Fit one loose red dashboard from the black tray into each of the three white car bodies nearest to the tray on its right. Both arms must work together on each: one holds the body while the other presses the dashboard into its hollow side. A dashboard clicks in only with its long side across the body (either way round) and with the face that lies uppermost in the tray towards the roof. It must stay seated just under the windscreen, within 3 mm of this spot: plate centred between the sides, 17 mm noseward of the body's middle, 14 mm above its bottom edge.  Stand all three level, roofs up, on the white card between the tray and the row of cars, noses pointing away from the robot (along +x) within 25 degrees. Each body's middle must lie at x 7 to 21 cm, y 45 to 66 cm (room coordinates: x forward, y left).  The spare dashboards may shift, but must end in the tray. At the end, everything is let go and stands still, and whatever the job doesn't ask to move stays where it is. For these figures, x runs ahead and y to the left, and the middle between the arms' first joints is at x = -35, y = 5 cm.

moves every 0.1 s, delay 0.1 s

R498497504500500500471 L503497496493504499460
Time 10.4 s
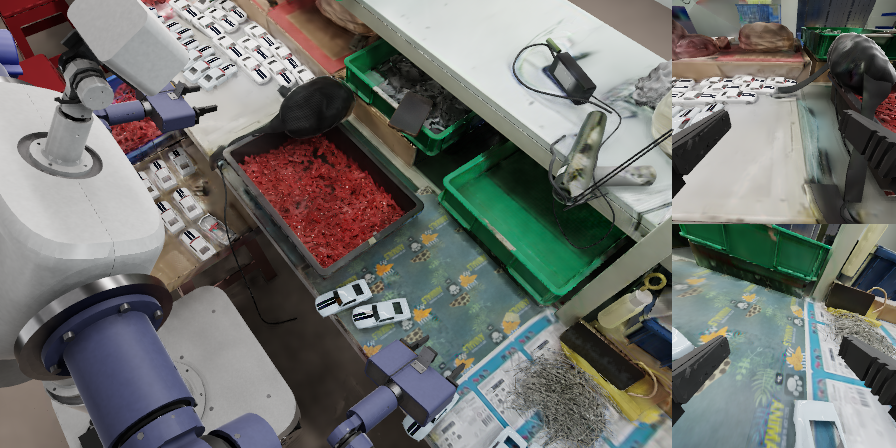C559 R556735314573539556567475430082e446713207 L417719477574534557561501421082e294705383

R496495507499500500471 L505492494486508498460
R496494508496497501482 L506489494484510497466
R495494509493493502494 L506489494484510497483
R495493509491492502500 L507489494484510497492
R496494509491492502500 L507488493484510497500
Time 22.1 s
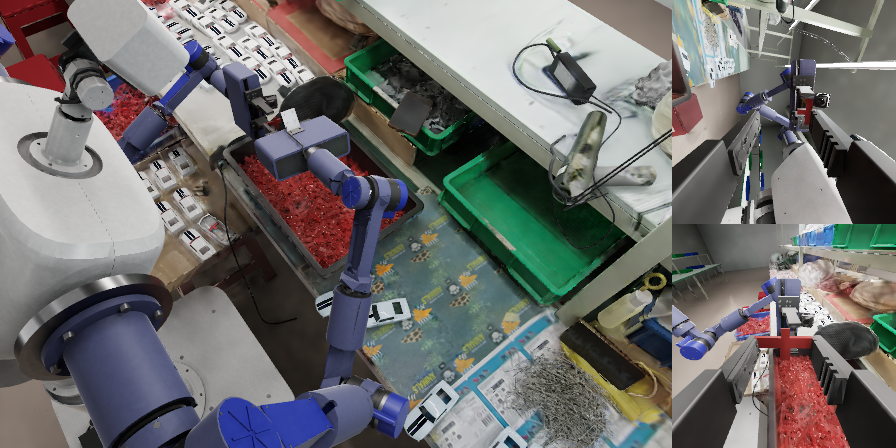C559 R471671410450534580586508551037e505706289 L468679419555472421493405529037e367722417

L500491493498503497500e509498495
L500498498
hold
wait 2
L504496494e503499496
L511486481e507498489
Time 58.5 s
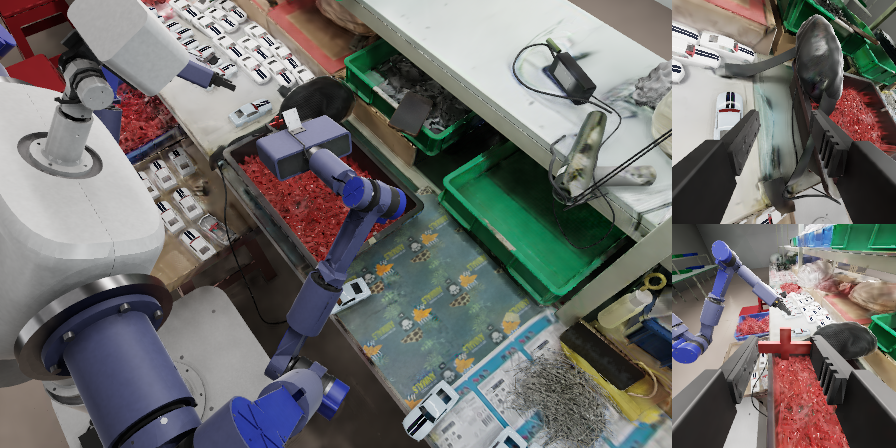C559 R472671410450533580586508550037e480710299 L436712480580560504537456418037e364724411

L540492460484512491500e506499502
L542489453480513491500e506498502
L540485448478514491500e506498502
L537480445476515491500e506498502
L532476444474516492500e507498502
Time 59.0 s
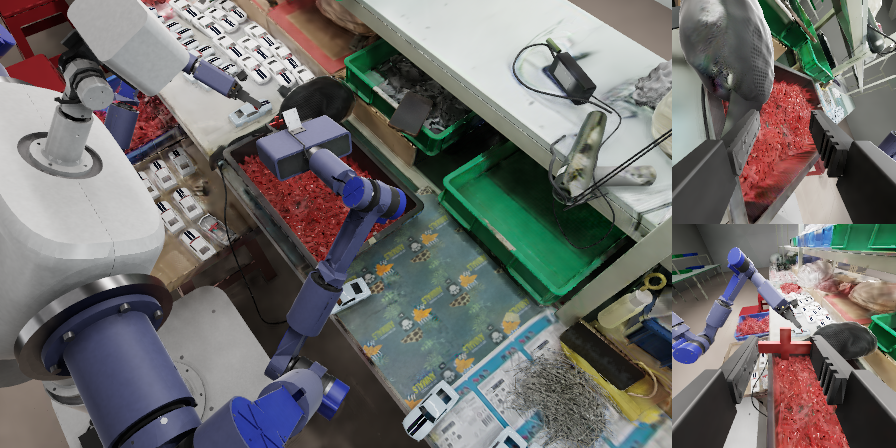C559 R472671410450533580586508550037e480710299 L457707456585541467511425435037e366723412

L527472444473516493500e507498502
L521469447472516494500e507498501
L514467452472516495500e507498501
L509466458472516497500e507498502
L505466465473516498500e507498503
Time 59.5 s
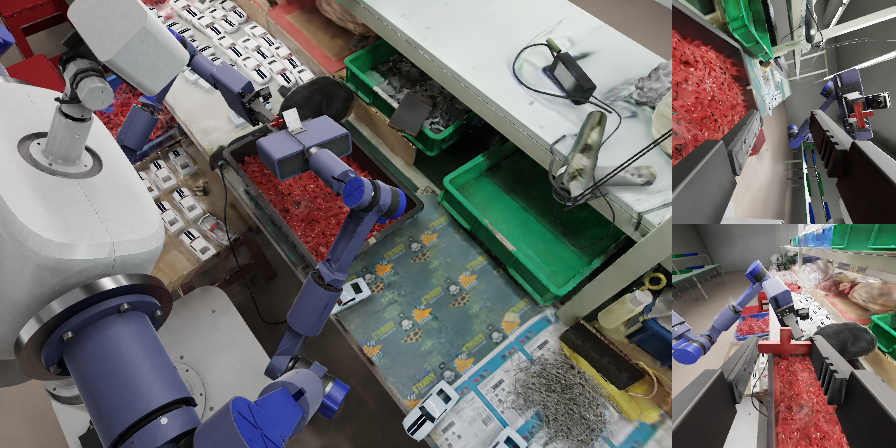C559 R472671410450533580586508550037e480710299 L468691428572505431489402481037e370722413

L502467472476515498500e507498503
L500470479479513499500e506498502
L498474485481512500500e505498502
L498479490485510500500e504499501
L499485494489507500500e503499501
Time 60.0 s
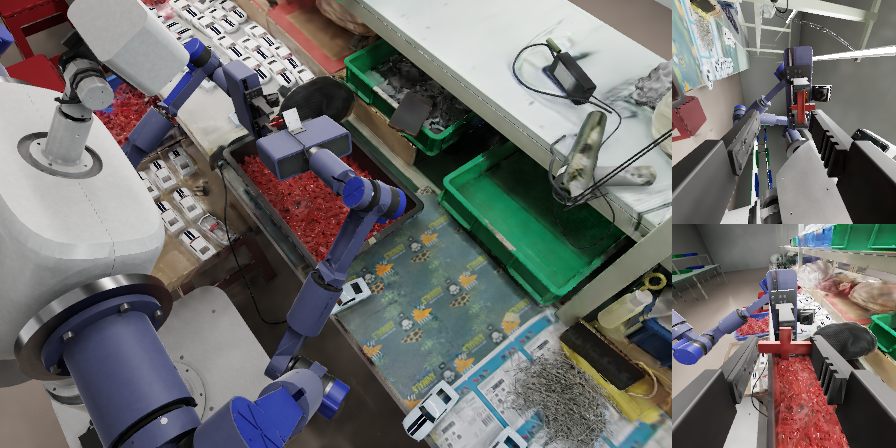C559 R472671410450533580586508550037e481710299 L468676416553473420488404524037e373721414

L499491497494504500500e502499500
L499497499e500500500
hold
hold
hold
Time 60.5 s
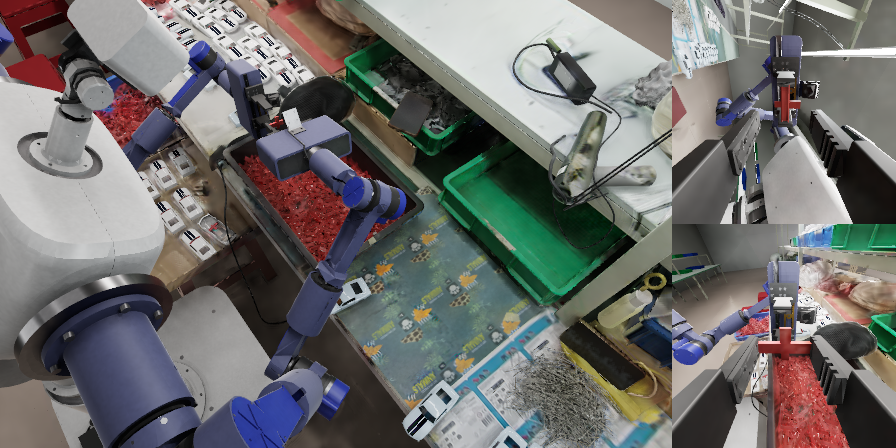C559 R472671410450533580586508550037e481710299 L468672415549467420490406532037e374720414

hold
L505497494e503499496
L513493484e507498491
L514492482e508497490
L507495490e504498495
L501498498
hold
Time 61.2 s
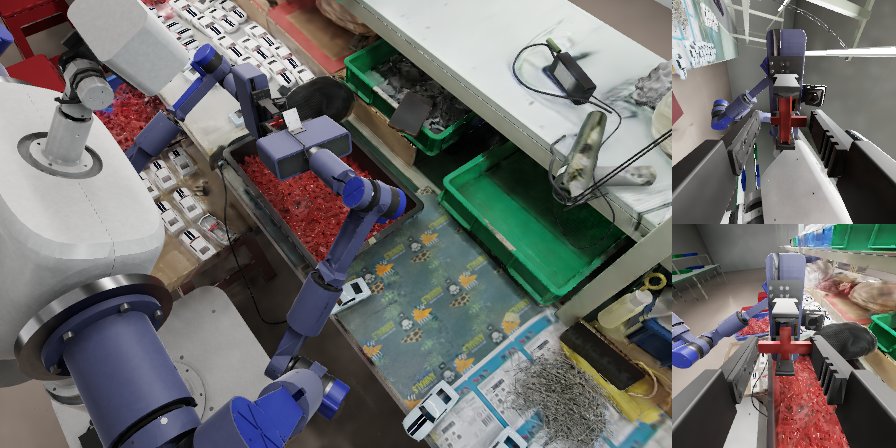C559 R472671410450533580586508550037e481710299 L472670409549467419490406533037e376720412

hold
hold
L500500500500500500479
L500500500500500500479
L500500500500500500489
L500500500500500500493
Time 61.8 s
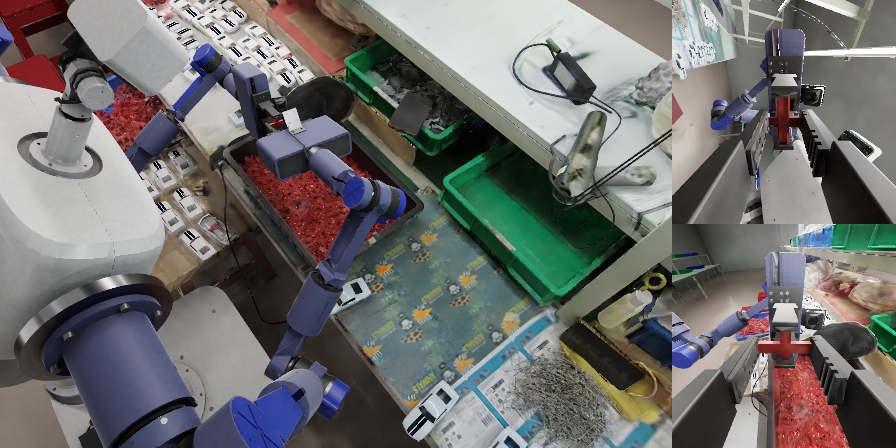C559 R472671410450534580586508550037e481710299 L472670409549467420490406533024e376720412

L500500500500500500493
L500500500500500500493
R500499500500500500532
R500499500500500500532
R500500500500500500521
hold
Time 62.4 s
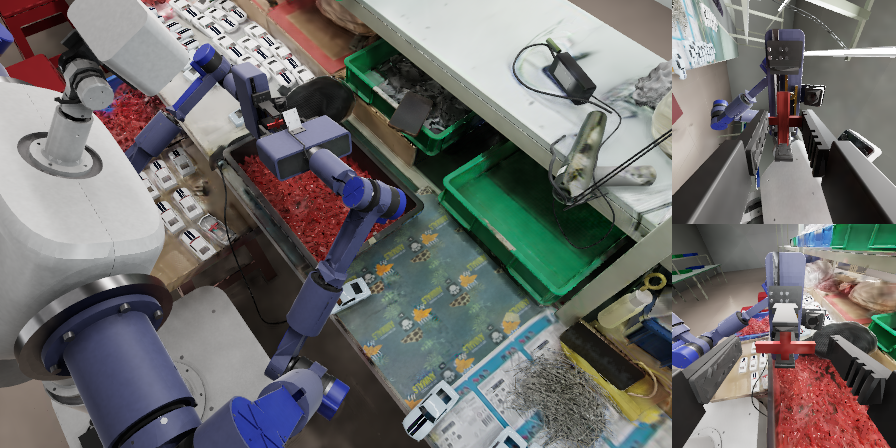C559 R472671410450534580586508550066e480710299 L472670409549467420490406533024e376720412

hold
hold
R503505497498502501500e499501498
R512518490492506503500e496505493
R523535480485511506500e492509488
R533551469479516508500e488513481
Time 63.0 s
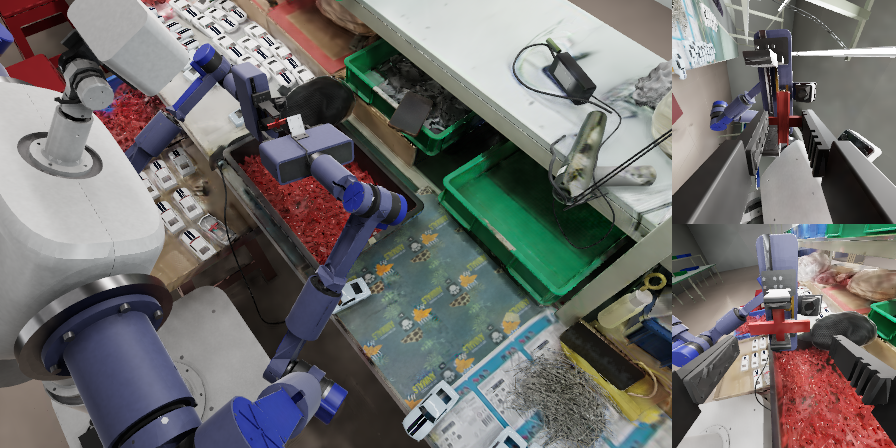C559 R475676407454538580589515544068e479712297 L472670409549467420490406533024e376720412

R538563457474521510500e485515476
R540570444470526512500e483516472
R539573432468530513500e481516469
R535570423468532513500e480514468
R528563419469532512500e480512469
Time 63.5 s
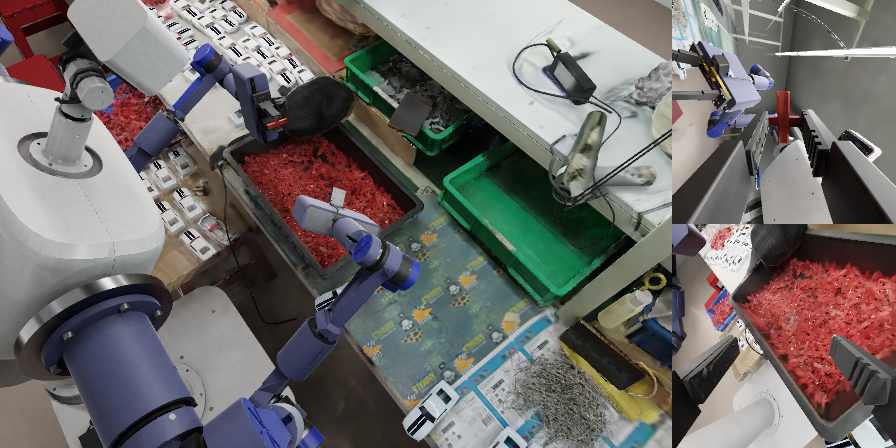C559 R495710379476570567588544485068e471719284 L472670409549467420490406533024e376720412

R520552421472530511500e482510471
R513540429477527509500e485507475
R507528445483521506500e488505480
R503516467490512503500e492503488
R501506487496504501500e497501496
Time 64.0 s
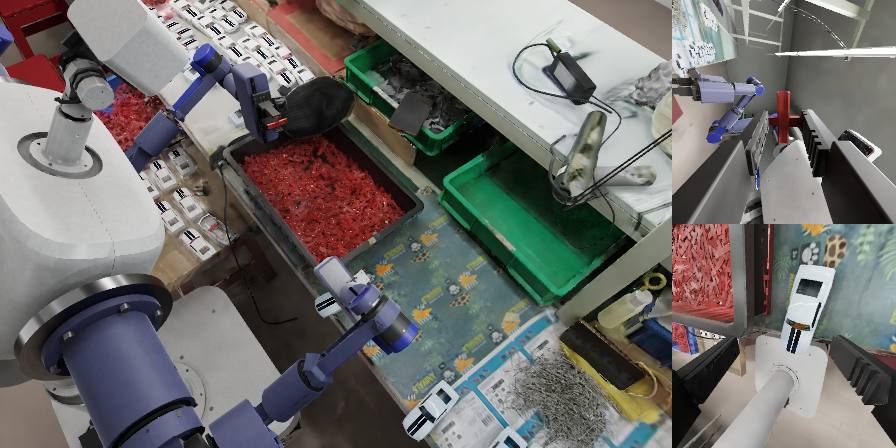C559 R503732345489591541560539430068e463723271 L472670409549467420490406533024e376720412

R500501497
hold
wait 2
R504507504497506503500e499499506
R509520509491518507500e496496518
R509521511490519506500e495495519
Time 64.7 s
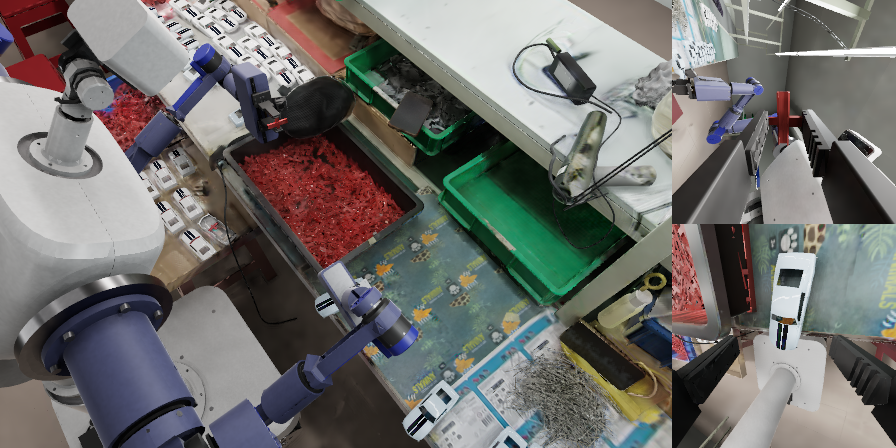C559 R504736343489593536551536422068e462723271 L472670409549467420490406533024e376720412

R504510506495508502500e497497510
R501501502
hold
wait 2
R499513506501499500500e490499501
R495538514501497501500e472497503
